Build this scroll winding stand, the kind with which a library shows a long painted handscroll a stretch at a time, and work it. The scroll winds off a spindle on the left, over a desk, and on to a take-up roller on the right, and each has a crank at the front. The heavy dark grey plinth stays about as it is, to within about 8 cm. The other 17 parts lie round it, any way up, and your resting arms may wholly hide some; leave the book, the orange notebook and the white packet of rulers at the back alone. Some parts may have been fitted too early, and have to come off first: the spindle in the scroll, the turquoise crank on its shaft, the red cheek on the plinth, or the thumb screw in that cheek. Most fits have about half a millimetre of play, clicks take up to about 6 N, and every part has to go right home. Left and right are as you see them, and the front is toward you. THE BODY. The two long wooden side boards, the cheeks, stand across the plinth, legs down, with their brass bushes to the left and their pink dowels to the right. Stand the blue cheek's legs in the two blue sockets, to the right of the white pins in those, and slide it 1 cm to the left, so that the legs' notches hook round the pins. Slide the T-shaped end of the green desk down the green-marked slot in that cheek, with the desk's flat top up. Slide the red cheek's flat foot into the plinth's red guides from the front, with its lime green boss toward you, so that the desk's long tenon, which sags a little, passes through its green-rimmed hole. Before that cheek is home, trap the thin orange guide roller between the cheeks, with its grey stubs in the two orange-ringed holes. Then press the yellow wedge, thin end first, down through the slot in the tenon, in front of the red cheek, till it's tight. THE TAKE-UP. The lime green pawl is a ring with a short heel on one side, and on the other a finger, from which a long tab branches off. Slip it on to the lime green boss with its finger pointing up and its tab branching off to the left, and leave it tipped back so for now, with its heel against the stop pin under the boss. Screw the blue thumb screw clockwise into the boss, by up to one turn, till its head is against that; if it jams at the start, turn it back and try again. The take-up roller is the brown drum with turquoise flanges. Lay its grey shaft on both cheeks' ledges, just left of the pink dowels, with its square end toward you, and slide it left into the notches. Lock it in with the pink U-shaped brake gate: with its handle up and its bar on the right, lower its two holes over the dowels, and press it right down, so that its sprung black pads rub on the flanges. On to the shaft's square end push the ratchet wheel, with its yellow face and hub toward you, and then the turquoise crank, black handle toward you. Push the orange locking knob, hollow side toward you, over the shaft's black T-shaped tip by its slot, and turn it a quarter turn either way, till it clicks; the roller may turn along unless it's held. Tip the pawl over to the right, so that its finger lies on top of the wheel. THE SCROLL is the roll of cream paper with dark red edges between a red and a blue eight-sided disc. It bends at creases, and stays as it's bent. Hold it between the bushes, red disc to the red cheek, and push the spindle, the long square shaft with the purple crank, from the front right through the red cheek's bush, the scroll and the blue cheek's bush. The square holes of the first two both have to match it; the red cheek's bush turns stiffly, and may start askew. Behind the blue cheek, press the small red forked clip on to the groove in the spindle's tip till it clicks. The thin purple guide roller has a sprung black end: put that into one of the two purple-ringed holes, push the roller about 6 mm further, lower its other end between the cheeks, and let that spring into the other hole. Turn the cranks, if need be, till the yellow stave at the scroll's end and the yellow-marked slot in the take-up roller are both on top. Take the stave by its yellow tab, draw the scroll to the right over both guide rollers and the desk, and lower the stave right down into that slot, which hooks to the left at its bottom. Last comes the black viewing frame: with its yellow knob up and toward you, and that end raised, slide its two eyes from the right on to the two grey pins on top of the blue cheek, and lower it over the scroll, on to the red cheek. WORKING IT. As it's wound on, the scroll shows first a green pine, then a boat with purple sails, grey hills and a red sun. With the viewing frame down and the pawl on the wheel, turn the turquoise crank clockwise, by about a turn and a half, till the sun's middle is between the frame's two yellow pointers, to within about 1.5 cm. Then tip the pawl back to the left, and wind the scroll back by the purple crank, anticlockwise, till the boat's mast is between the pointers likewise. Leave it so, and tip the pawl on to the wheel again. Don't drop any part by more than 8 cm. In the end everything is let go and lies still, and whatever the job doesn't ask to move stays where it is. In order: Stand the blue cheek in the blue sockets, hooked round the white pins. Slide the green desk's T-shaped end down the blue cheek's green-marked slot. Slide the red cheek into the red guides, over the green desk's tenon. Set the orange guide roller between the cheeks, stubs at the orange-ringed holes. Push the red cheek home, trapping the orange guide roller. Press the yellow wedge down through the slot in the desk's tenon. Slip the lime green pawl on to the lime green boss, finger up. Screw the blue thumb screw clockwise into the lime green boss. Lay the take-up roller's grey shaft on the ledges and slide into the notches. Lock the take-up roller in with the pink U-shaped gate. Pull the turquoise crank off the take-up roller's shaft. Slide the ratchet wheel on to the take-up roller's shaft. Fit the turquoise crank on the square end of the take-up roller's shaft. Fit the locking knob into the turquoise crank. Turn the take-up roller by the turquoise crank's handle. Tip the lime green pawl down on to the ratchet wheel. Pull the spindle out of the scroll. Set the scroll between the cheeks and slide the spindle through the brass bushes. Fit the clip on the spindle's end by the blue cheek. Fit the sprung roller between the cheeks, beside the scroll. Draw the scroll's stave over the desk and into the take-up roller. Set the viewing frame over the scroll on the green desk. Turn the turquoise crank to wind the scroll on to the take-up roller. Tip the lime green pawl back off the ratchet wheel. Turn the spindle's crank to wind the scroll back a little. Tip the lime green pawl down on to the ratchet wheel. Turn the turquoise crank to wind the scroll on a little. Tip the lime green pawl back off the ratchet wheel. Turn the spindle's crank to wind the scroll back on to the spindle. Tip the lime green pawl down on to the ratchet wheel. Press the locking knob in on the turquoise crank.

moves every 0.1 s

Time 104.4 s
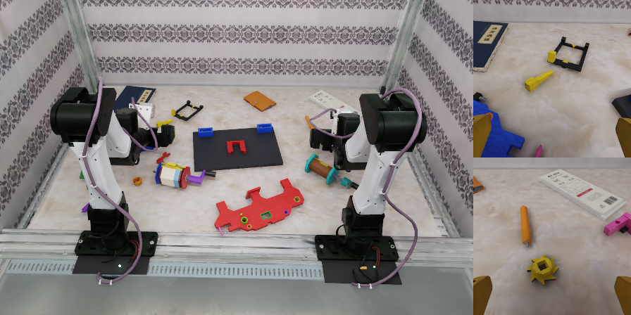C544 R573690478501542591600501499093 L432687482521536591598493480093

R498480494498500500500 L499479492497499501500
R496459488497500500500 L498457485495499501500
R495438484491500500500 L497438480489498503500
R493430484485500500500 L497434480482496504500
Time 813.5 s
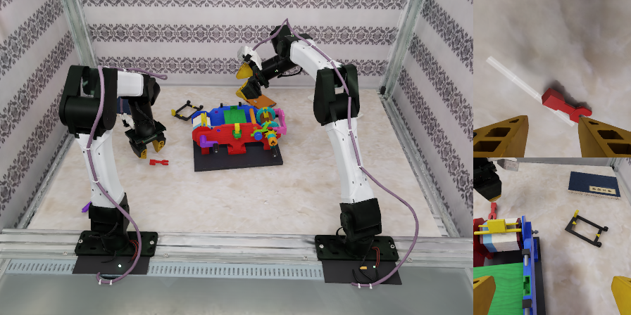C544 R497660500414551502500497600088 L431695458501600501570499571035

L496498500495459487500
L498499500494466485500
L501500499493471484500
L502501498493473483500
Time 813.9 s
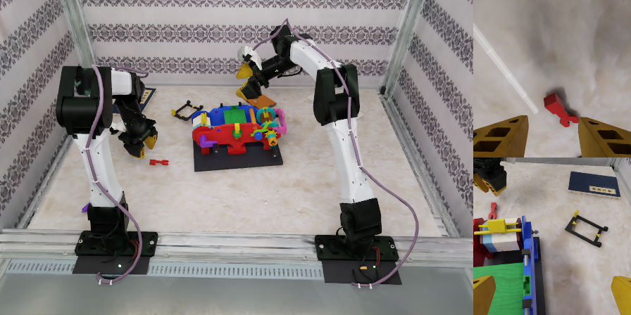C544 R497660500414551502500497600088 L428694459514599501542493590035

L502502497492475483500
L502504497492475482500
L503505496491475482500
L504507495490475481500
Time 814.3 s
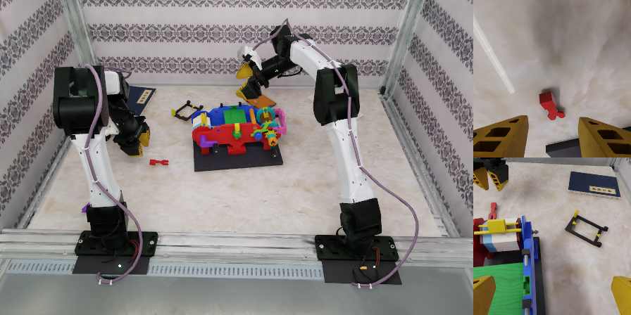C544 R497660500414551502500497600088 L426693459528596504518490598035

L504510493490476481500
L504511493490476480500
L505510495492482485500
L507508499494489490500
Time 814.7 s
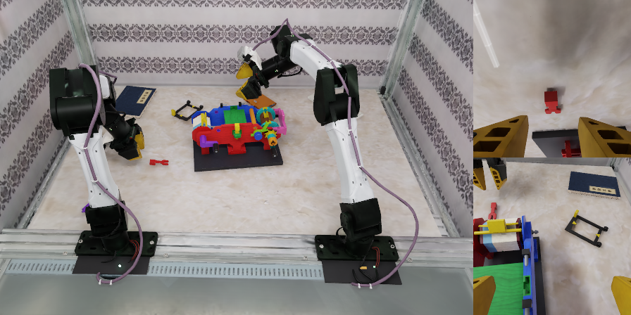C544 R497660500414551502500497600088 L425693458541591505497495600035

L508507500496494494500
L507508500496496495500
L506508499496497496500
L506509499496498497500
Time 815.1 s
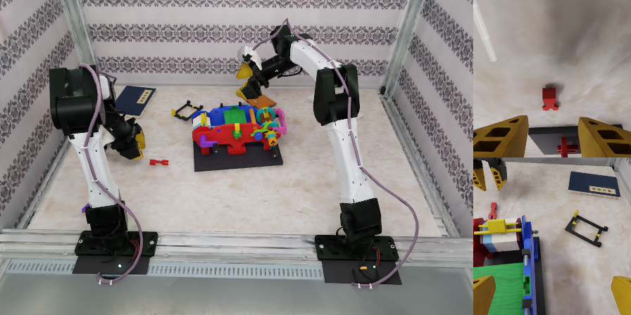C544 R497660500414551502500497600088 L426694458543590505494497600035

L504507499497498498500
L503505499
L502502499
hold
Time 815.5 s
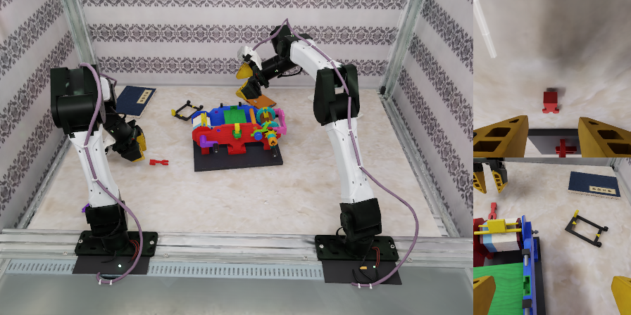C544 R497660500414551502500497600088 L426695458545589505492499600035

hold
hold
L505507503501499499500
L508513506
L510516508502498499500
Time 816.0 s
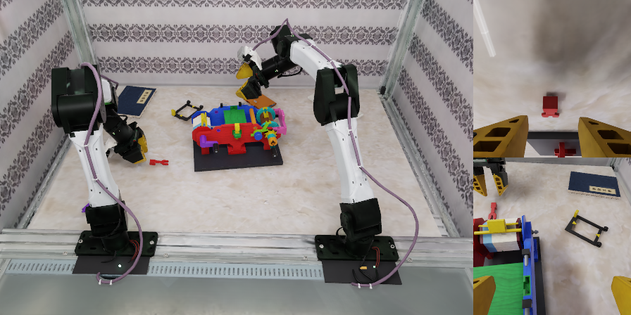C544 R497660500414551502500497600088 L427698458545589505491499600035

L510514508502498499500
L508510507503498499500
L507507506
L506506505
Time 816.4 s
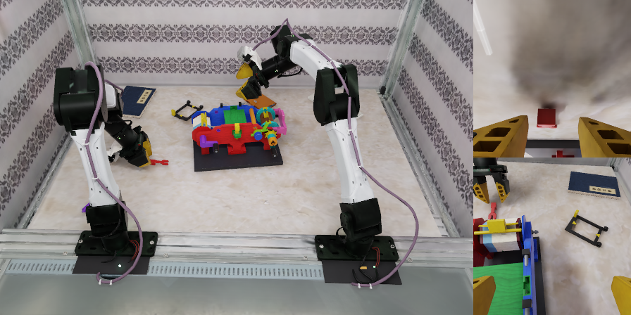C544 R497660500414551502500497600088 L430702459546589506489498599035

L505504501500501500500
L504503498
L504502495499503500500
L504502494499503500500
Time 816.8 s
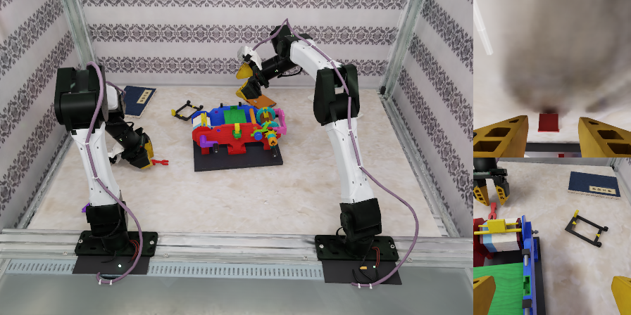C544 R497660500414551502500497600088 L431703458546589505490499599035

L503501496
L502500497
L501500498
L501499498
L501499498
L501499498
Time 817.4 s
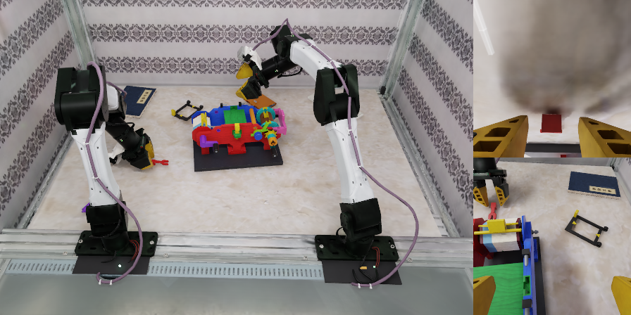C544 R497660500414551502500497600088 L431703458546589505491499600035

hold
hold
hold
L500500499499500500464
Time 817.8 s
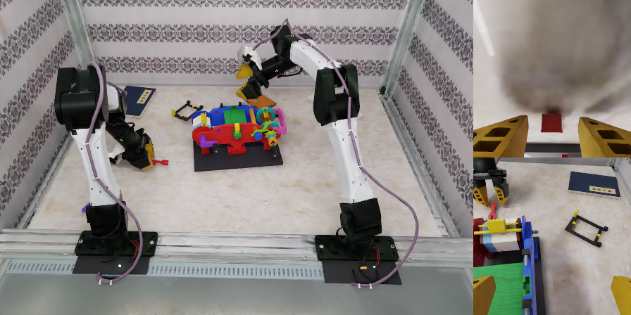C544 R497660500414551502500497600088 L431703458546589505492499600025

L500499499499500501464
L500499499499500501485
L500499499499500500488
L499500500500499501488
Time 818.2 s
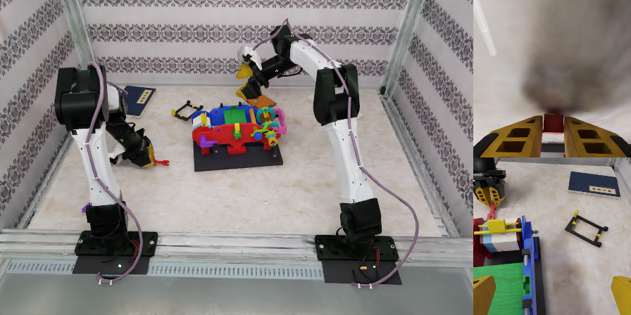C544 R497660500414551502500497600088 L432703457546588504492500600013

L499500501500499501488
L499500501
hold
hold
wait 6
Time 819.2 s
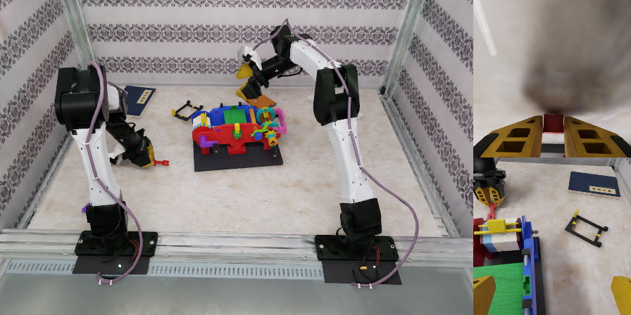C544 R497660500414551502500497600088 L432703457546589504492500600013

hold
L499497501
L499495501
L499493501
L499491501
L499489501
L499487501
L499485502
L500483504
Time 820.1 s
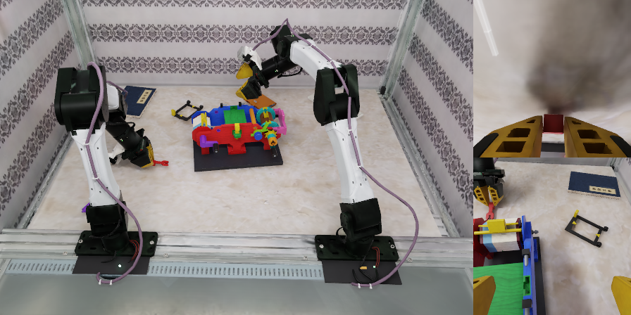C544 R497660500414551502500497600088 L432702456545589503492501600013

L500482504
L500482504
L502468505504503501490
L505455508506505503490
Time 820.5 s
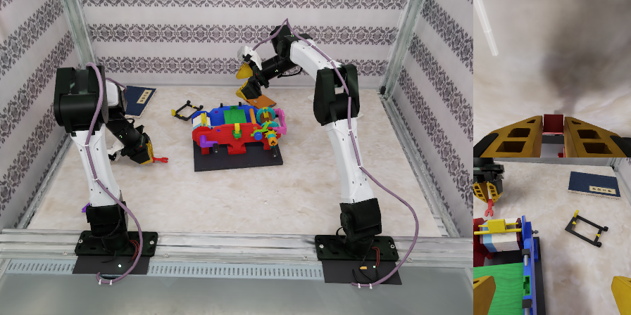C544 R497660500414551502500497600088 L432698457545589503492500600013

L510447513511510507490
L513448514513514511490
L514457512513516513490
L512464512514516515490
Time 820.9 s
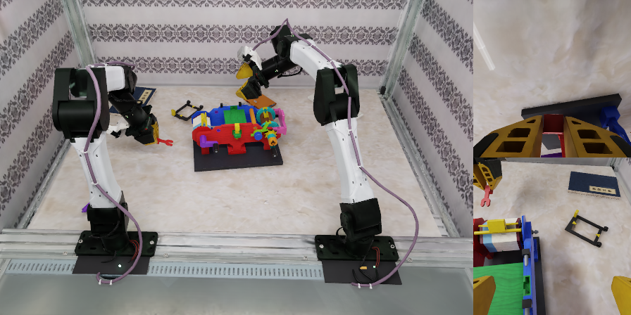C544 R497660500414551502500497600088 L437684463536593510506487599013

L510468514515517515490
L509467517517517516490
L509467520518518516490
L509467521519518516490
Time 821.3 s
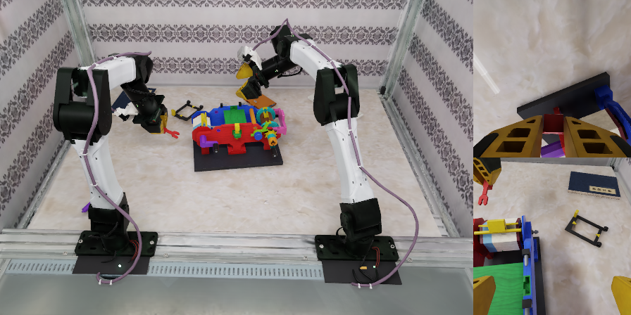C544 R497660500414551502500497600088 L442677467526595517525477594013

L509468522519518517490
L509469523520518517490
L509469524521518517490
L508469526522518517490
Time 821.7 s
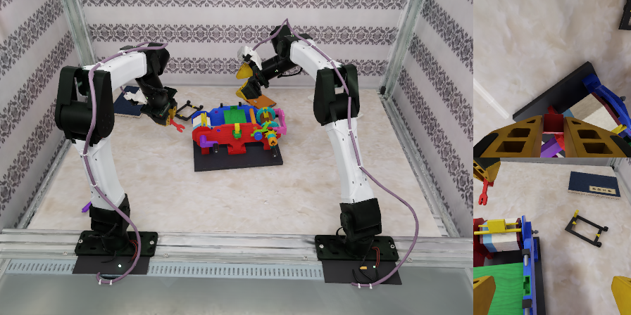C544 R497660500414551502500497600088 L447672470515596525545471584013

L509468528523519516490
L510466532525519516490
L512466535526519515490
L513465537527519515490
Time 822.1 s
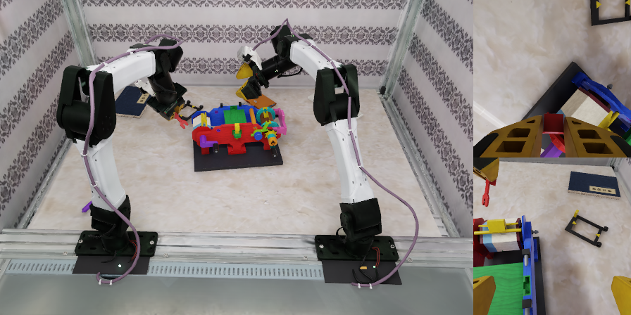C544 R497660500414551502500497600088 L451668474506593536564469570013

L514465538527519515490
L515465539527519515490
L514467538526518514490
L514469537525517512490
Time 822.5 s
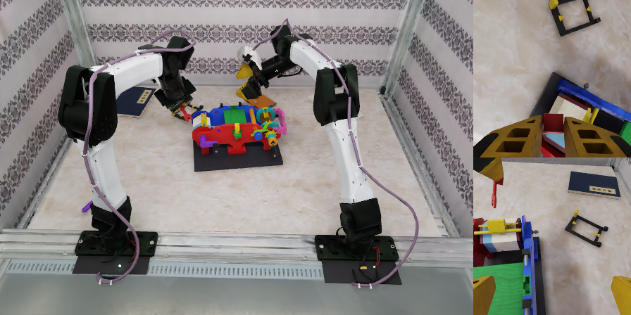C544 R497660500414551502500497600088 L455665479502587549580469552013

L512471534523515511490
L511475531522513510490
L510479528519511509490
L509483525518510508490
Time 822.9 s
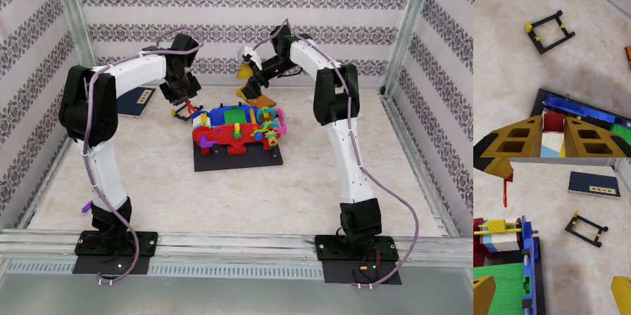C544 R497660500414551502500497600088 L458661485501580560588471537013

L508484523516509507490
L508486522515509507490
L509486522515509507490
L510487522516509507490
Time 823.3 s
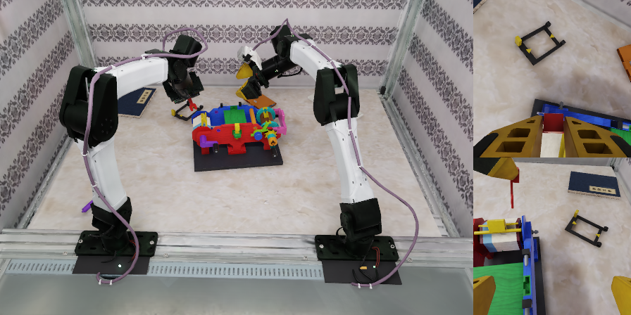C544 R497660500414551502500497600088 L460661487501576565593475528013

L510491522515509507490
L510493522515509506490
L509495522515508506490
L509499522515508506490
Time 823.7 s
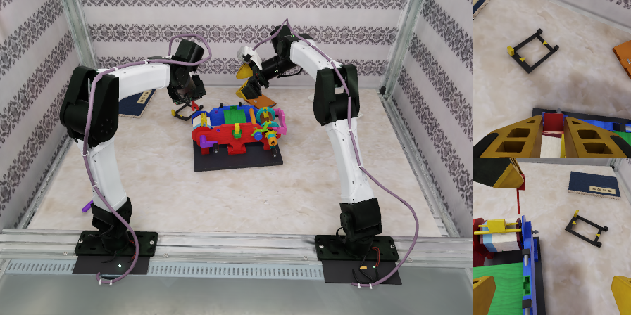C544 R497660500414551502500497600088 L462663489502572570596479519013

L508499520513506504490
L507498519512504502490
L506498518510502501490
L506501516509502501490
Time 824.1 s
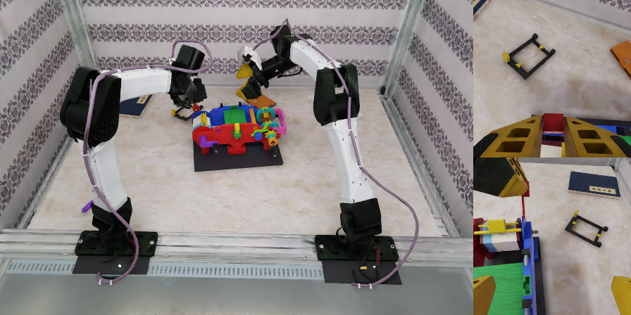C544 R497660500414551502500497600088 L463664491503568573597480515013

L505501515508502501490
L504502514507501501490
L504502514507501500490
L504503514507501500490
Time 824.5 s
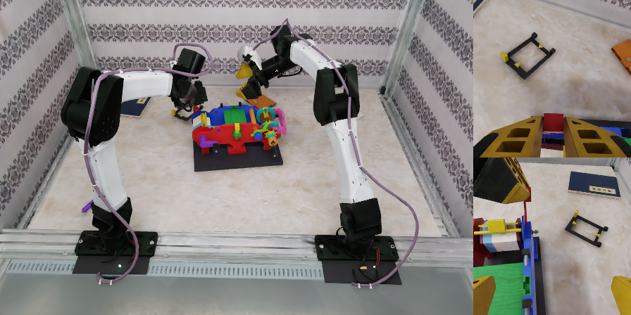C544 R497660500414551502500497600088 L463667491503568573597481514013

L504504513507501500490
L504501513507501500490
L504497513507501500490
L504497512506501501490
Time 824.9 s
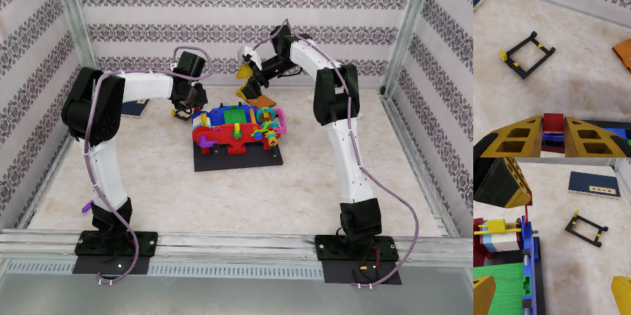C544 R497660500414551502500497600088 L463668491503567574597480514013

L504497512506501501490
L503497512506501501490
L503497512506501501490
L503497510505501500490
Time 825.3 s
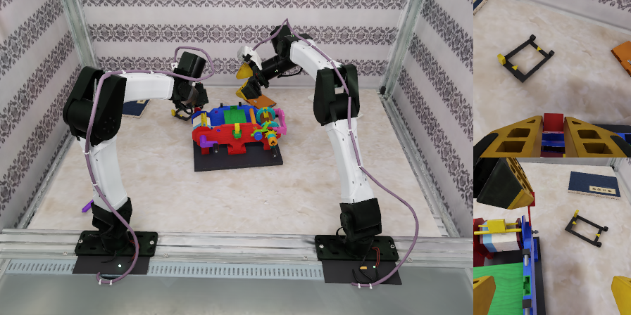C544 R497660500414551502500497600088 L464668493503566575597481513013

L502497507504500500490
L501496505
L501495503
L501496502
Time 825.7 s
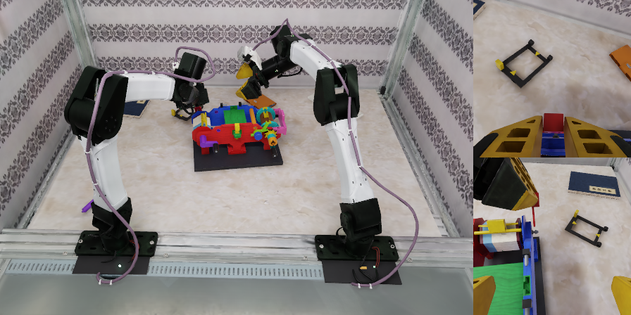C544 R497660500414551502500497600088 L464668494503564577597481512013

L500497501
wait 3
L502501499
L504504498
L505505497
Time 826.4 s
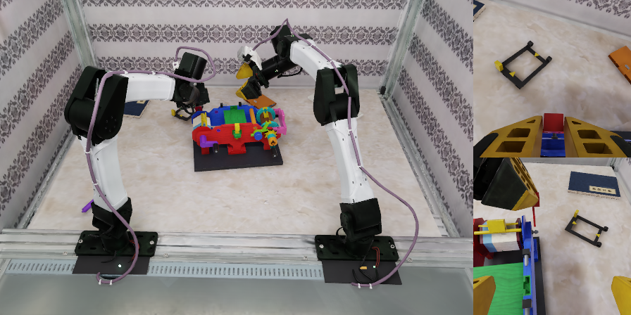C544 R497660500414552502500497600088 L465668494503563578597481512013

L504509498
L502512498
L501512499
L501509500
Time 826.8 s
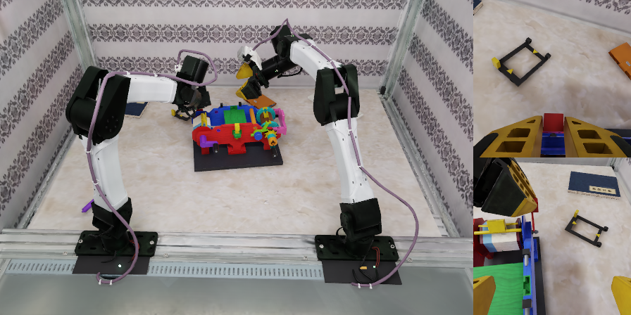C544 R497660500414552502500497600088 L465670494503563577598481511013

L501505500
L501503500
L500503499
L500504499
L500504499
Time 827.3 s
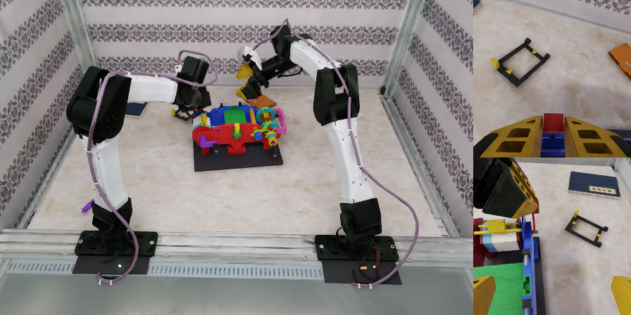C544 R497660500414552502500497600088 L466670494503563578598481511013

L500504499
L500503499
L500502499
hold
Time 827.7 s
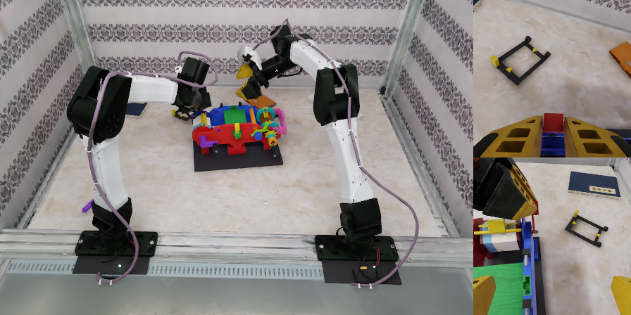C544 R497660500414552502500497600088 L466671494503563577597481512013

hold
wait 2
L500501500
L500502501
L501503501
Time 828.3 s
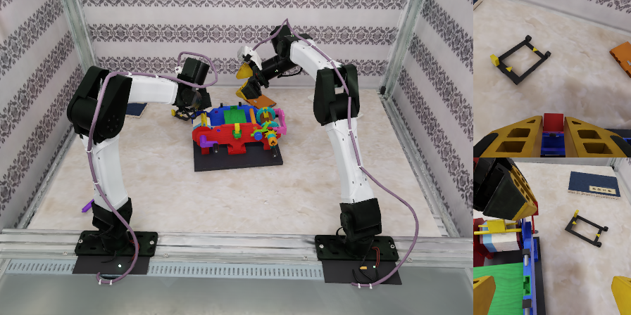C544 R497660500414552502500497600088 L466671494503563577597481512013

L501504501
L501503501
L501503500
L501502500
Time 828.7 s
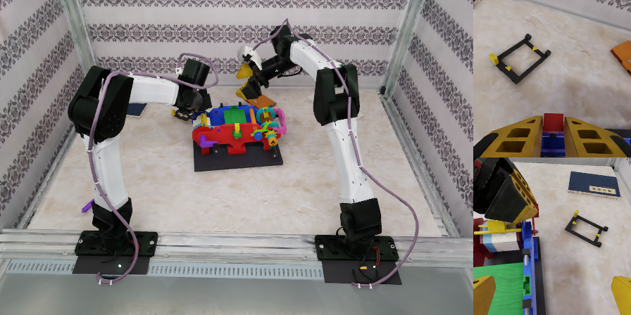C544 R497660500414552502500497600088 L466672494503563577597481512013

L501503500
L501503501
L501503501
L501503500
L501503501
L501503501
L501503500
L501503500
L501503500
L501503500
L501503500
L501503500
L502503500500501499490
L502503500
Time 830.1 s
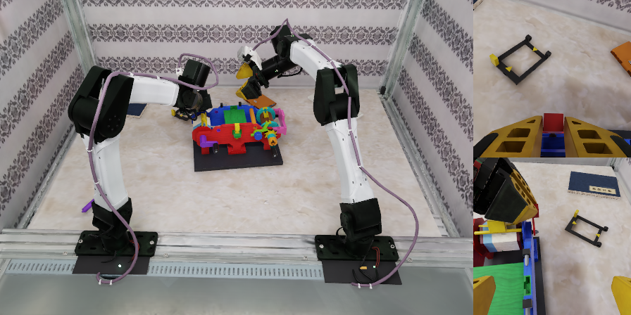C544 R497660500414552502500497600088 L466672494502563578597481512013

L502504500
L502504500
L502504500
L502504500
L502504500
L502504500
L502504500
L502504500
L502504500
L502504500
L502504500
L502504500
L502504500
L501504498
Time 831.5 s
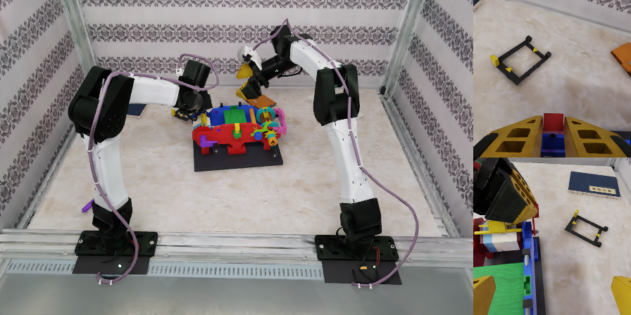C544 R497660500414552502500497600088 L466672494502562578597481513013

L500505496497502500490
L500506496497502500490
L500508495496502500490
L500509495496502500490
L500510494495502500490
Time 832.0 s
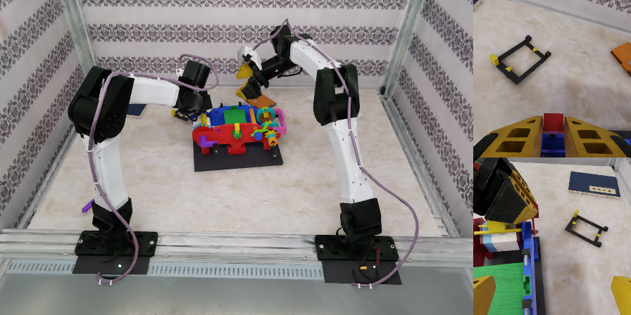C544 R497660500414552502500497600088 L466673493502562578597481512013

L500510495496502500490
L500508495496502500490
L500507495496502501490
L500507495496502501490
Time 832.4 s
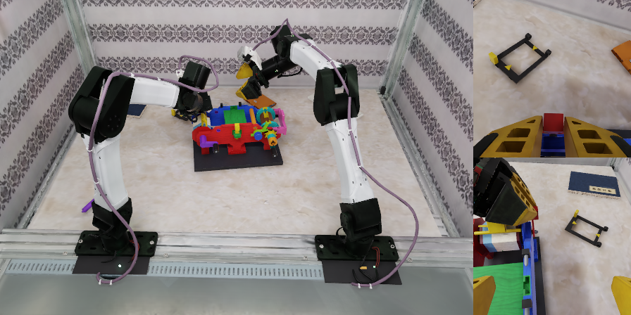C544 R497660500414552502500497600088 L466673493502563578597481512013

L500507495496502501490
L500507495496502501490
L500507495496502501490
L499507495496502501490
L499506495496501501490
L500506495496501501490
L500506495497501501490
L499506496497501501490
L499505496497501501490
L499504498
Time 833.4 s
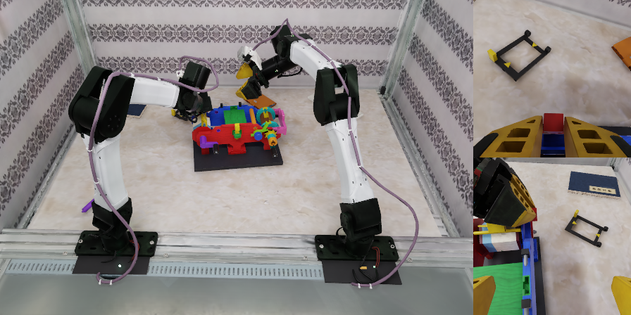C544 R497660500414552502500497600088 L466674493503564577597481512013

L500503498
L500502499
L500502499
L500502499
L500502499
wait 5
L499506496
L499512493499500501490
L499513493
L499513494
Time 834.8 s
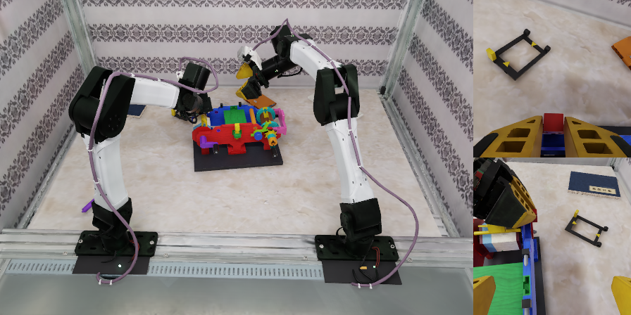C544 R497660500414552502500497600088 L466675493504564577597480512013

L498513494
L498510496
L498506498500499501490
L499502499501499500490
L499498501502499500490
L499496501503499499490
L499495502503498499490
L499495502503498499490
L499495502503498499490
L499495502503499499490
L499495502503499499490
L499495502503499499490
L499495502503499499490
L499495502503499499490
L499495502503499499490
L499495502503499499490
L499495501503499499490
L499496501503499499490
L499496501504498499490
L499495502504498499490
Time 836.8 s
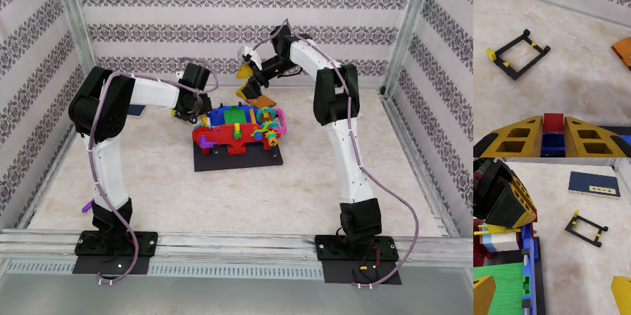C544 R497660500414552502500497600088 L466675493504563577597480511013

L498493503504498499490
L499493503504498499490
L499494503504498499490
L499494503504498499490
L499494503504498499490
L499494503504498499490
L499494503504498499490
